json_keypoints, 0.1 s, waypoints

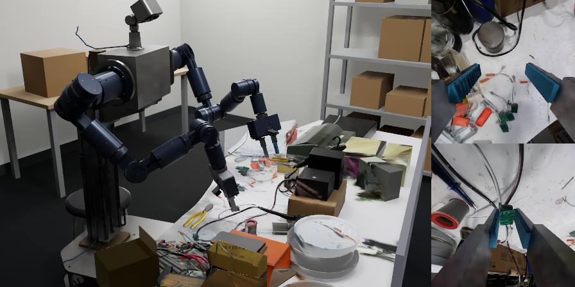R 476 -184 67, 24 19 -95, -63 78 0, 20. L 523 218 137, 35 -18 -92, -44 -90 0, 63. Camera 950 -1678 884, -32 88 -34, 94 34 0
{"right": {"points": [447.2, -206.9, 181.4, 488.3, -199.3, 67.1, 463.2, -168.1, 67.2]}, "left": {"points": [481.6, 239.2, 247.9, 505.2, 181.0, 137.6, 541.6, 255.1, 137.3]}}

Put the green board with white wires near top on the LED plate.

{"right": {"points": [416.3, -261.1, 182.1, 450.8, -248.0, 67.4, 438.9, -231.9, 67.4]}, "left": {"points": [480.3, 239.9, 248.2, 504.4, 181.7, 138.0, 540.6, 256.0, 137.7]}}
